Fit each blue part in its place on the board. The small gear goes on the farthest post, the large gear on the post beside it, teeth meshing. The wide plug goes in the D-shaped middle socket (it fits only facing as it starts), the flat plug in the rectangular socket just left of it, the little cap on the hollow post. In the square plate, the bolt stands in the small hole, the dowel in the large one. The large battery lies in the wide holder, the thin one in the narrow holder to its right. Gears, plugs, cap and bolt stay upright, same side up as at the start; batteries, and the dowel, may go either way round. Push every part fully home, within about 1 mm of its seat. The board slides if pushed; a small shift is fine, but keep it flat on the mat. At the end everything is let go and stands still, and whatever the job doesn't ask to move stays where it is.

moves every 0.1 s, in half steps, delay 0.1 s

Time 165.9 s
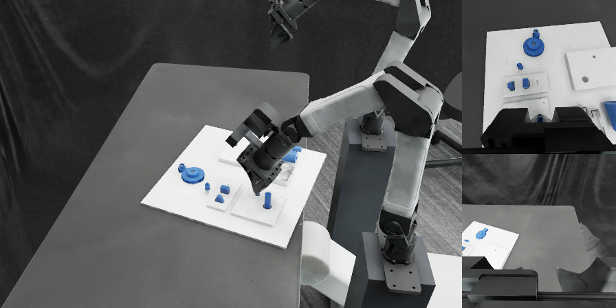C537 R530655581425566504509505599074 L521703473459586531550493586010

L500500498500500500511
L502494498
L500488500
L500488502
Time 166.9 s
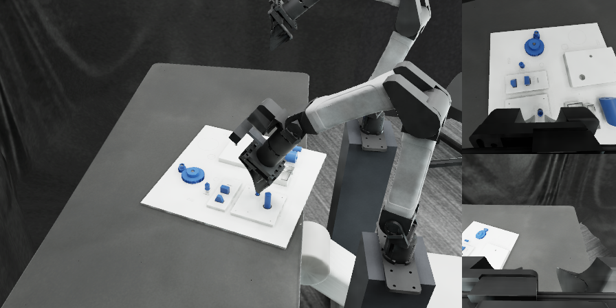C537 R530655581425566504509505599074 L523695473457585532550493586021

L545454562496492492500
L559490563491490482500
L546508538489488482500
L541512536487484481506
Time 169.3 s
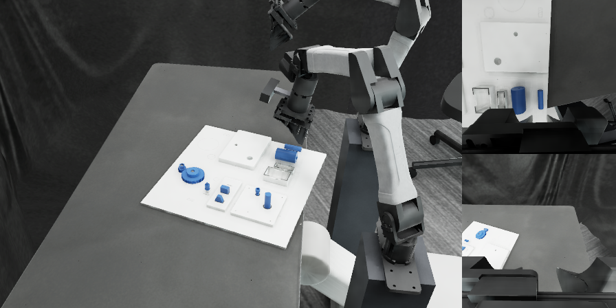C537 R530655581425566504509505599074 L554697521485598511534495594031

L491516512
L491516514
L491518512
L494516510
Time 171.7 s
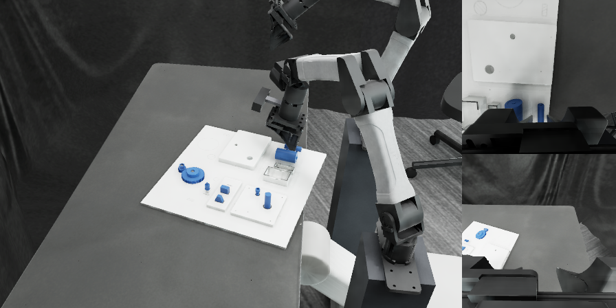C537 R530655581425566504509505599074 L549704523485598510531495595031

hold
hold
hold
L500500502500502500469
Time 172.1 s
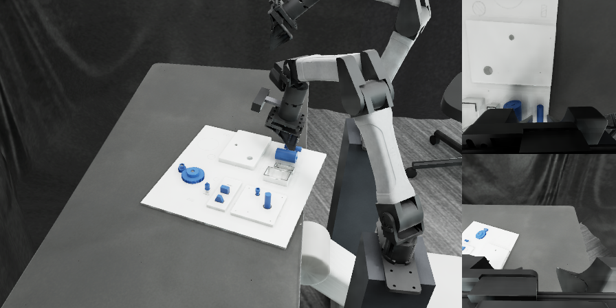C537 R530655581425566504509505599074 L549705523485598510531495595031

L500500500500502500469
L500500500500502500482
L500500500500500500489
L500500500500500500489
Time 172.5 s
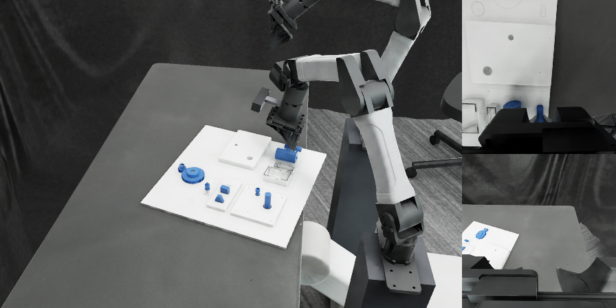C537 R530655581425566504509505599074 L549705523485598510531495595012

L500500500500500500489
L498476504504500502490
L496452508506500504490
L498428506512500507490
L498406502516500509490
L493394470512504509490
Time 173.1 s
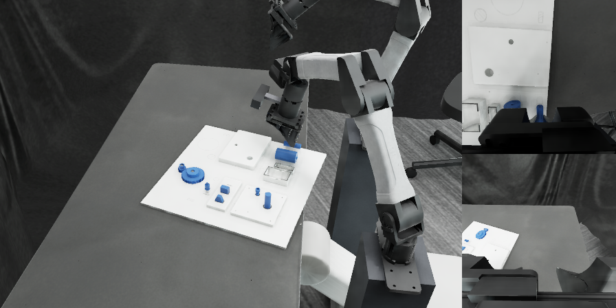C537 R530655581425566504509505599074 L549702524484598512532493595012

L484384441510506506490
L474410417504508506490
L470448399498508502490
L476484399492508500490
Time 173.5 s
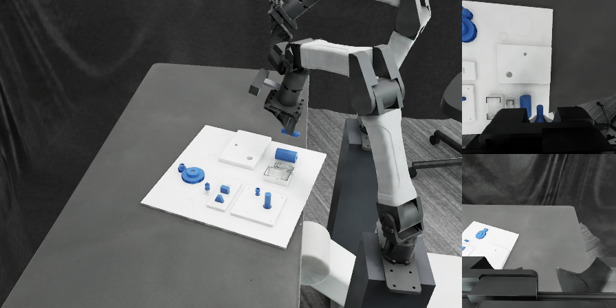C537 R530655581425566504509505599074 L545689518481596518534489593012

L484510415492510500490
L489514437498510500490
L490508458504510504490
L487498471508508506490
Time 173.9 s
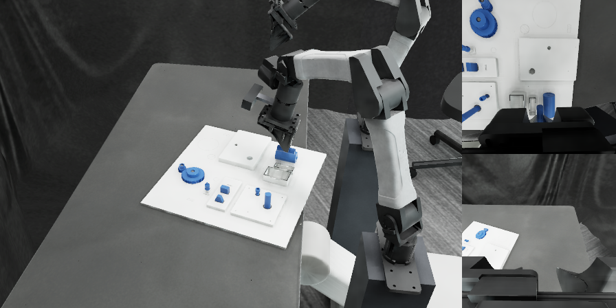C537 R530655581425566504509505599074 L542693504485598512535495593012

L489488486510506506490
L492488496510504506490
L496492500508502506490
L500496500506502504490
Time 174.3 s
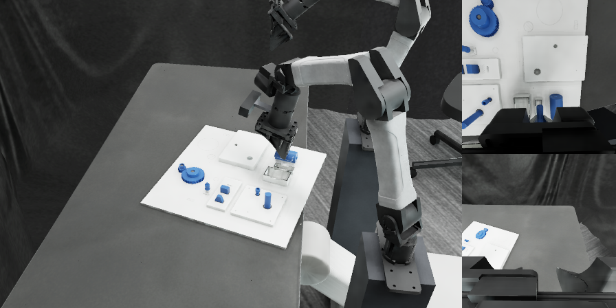C537 R530655581425566504509505599074 L540696501485598513538494592012

L502498498
L500500498
L502502496
L502500496
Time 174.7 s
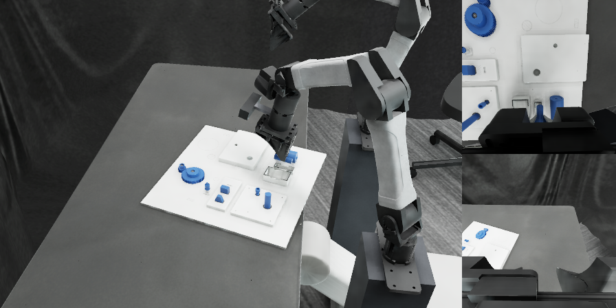C537 R530655581425566504509505599074 L540698501484598514538493592012

L502496498
L500492498
L502490496
L502490496
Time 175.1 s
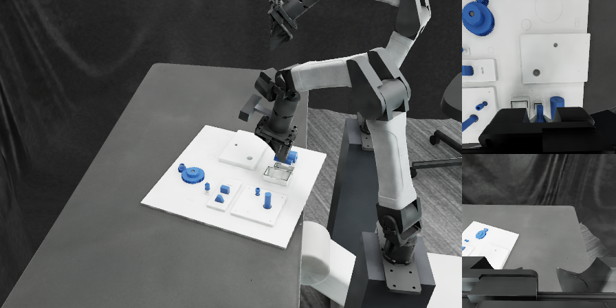C537 R530655581425566504509505599074 L540699501484598514539493592012

L504490494
L504490494
L502488494
L500486498
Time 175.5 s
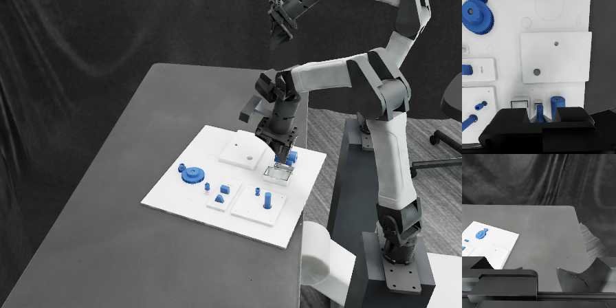C537 R530655581425566504509505599074 L540699500484598514539493592012

L498486500
L500492500
hold
hold
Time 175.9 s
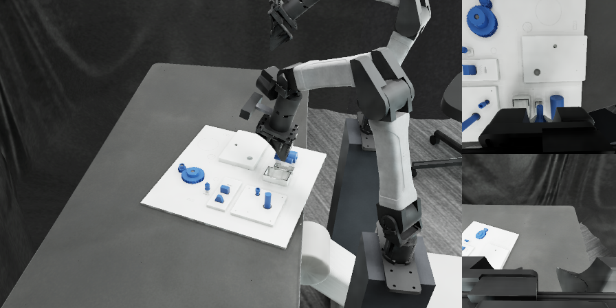C537 R530655581425566504509505599074 L540697500483597516539492592012

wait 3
L502502498
L502504498498500498490
L502506498
L502506498
L502508498496500498490
L502510498
L502512498
L502514496494500496490
L502516496494500496490
L502518496494500496490
L502520496494500496490
L502522496492500496490
L502524496492500496490
L504524496492500494490
L504524496492500494490
L502522496492500496490
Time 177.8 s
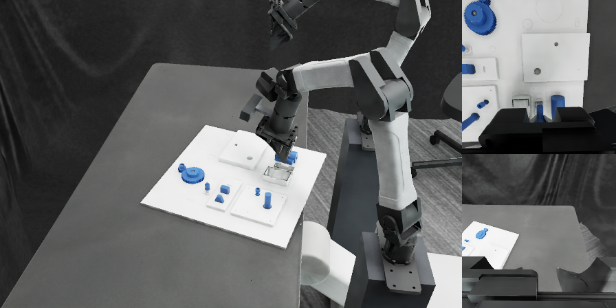C537 R530655581425566504509505599074 L540698500484598515538493592012

L502522496492500496490
L502522496492500496490
L502522496492500496490
L502524496492500496490
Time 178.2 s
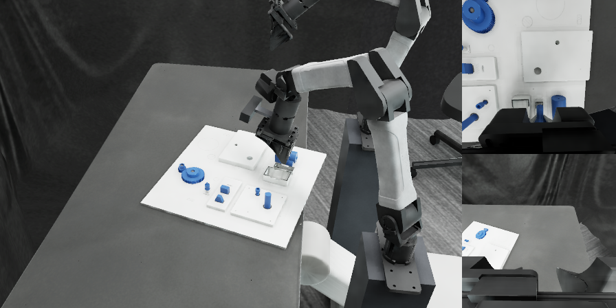C537 R530655581425566504509505599074 L540699500485598514538493592012

L504522496492500496490
L502522496494500496490
L502524498494500496490
L502526498494500496490
